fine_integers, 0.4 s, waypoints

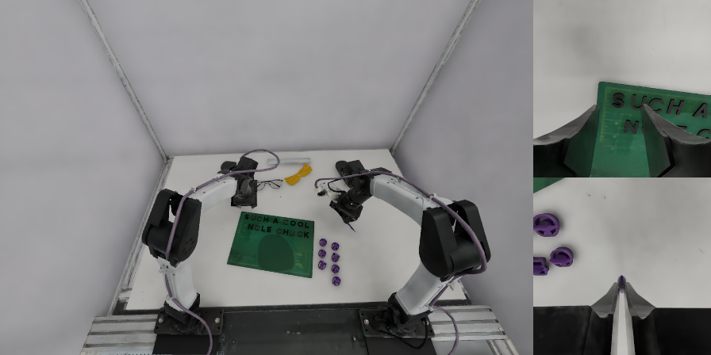R 313 -210 81, 13 23 -96, 87 -50 0, 6. L 389 156 65, 44 -2 -90, 0 -100 2, 45. Camera -115 52 825, 64 3 -76, 1 -100 -3
31272,-21014,8096,-25843,-14956,-3426,636,38943,15589,6489,30402,38,7114,4488

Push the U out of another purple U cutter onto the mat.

30447,-21509,8191,-27078,-15792,-479,0,43112,21252,6214,30964,1421,5190,4628
